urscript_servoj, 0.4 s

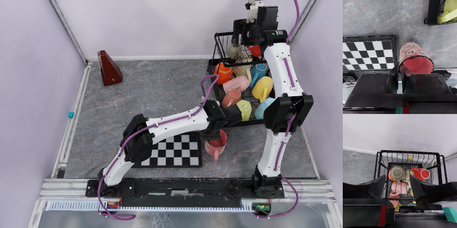R joints 4 119 128 -41 -5 -2, 565 -255 309, 84 15 -52, 16 -99 -2, 77. L joints -68 126 116 -73 -18 -65, 187 -100 123, 33 -1 -94, -3 -100 -1, 6. Camera -171 20 942, 50 3 -87, 1 -100 -3
servoj([0.0625, 2.0740, 2.2323, -0.7100, -0.0828, -0.0417]) # right
rq_move(29) # right
servoj([-1.1952, 2.1910, 2.0245, -1.2681, -0.3206, -1.1346]) # left
rq_move(236) # left

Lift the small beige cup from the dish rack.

servoj([0.0586, 2.0995, 2.2183, -0.7569, -0.0802, -0.0603]) # right
rq_move(26) # right
servoj([-1.1952, 2.1910, 2.0245, -1.2682, -0.3209, -1.1423]) # left
rq_move(255) # left
